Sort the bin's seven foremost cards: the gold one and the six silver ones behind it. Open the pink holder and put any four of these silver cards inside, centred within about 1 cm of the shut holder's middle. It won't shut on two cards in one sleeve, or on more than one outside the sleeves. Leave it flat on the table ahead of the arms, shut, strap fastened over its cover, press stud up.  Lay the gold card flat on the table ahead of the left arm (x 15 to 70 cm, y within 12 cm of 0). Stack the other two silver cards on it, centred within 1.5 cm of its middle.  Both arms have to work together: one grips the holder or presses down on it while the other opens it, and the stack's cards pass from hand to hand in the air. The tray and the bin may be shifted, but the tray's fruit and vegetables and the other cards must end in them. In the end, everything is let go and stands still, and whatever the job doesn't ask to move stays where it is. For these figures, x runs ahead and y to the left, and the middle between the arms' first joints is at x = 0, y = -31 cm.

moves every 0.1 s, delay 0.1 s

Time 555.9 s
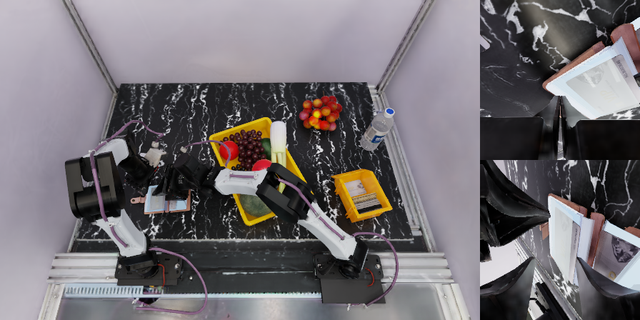C560 R429730352419556517557582507045 L416738357518598500583485446000

R504497502
R507497502
R509495503
R509490503
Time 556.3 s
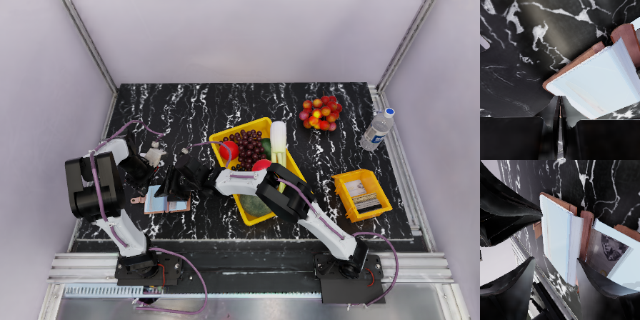C560 R431732352419557516558581506045 L416738357519598501583485446000

R509489504
R509489504
R509491503501501498494
R510492503501502495494
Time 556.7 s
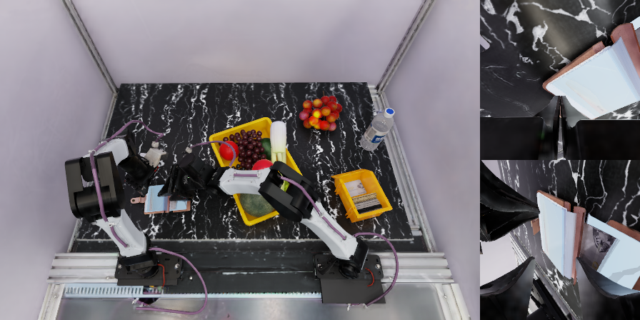C560 R434731352419557516558581506045 L416738357519598501583485446000

R512493503501504490485
R515495502501505486489
R517495503502506485484
R515493504502506485490
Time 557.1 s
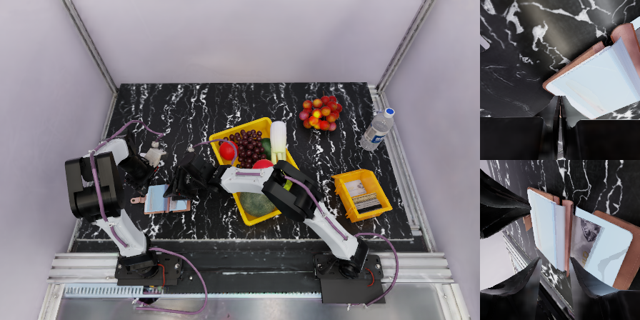C560 R438732352424563516565576504029 L416738357519598501583485446000

R512490504503506486487
R510488505503505487492
R509488504503505489490
R509489503503504490495
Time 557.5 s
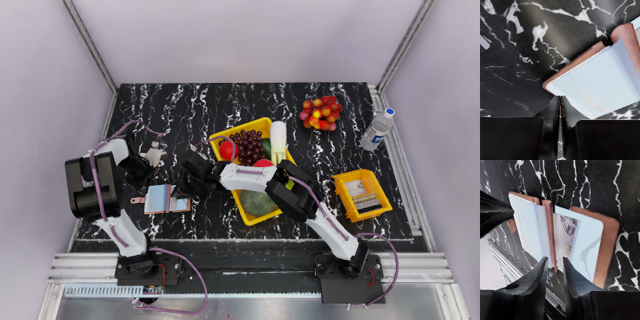C560 R442732353434572519574567502014 L416738357519598501583485446000

R506490502503503493500
R502489502503503495500
R499487502503502498500
R497485502503502499500
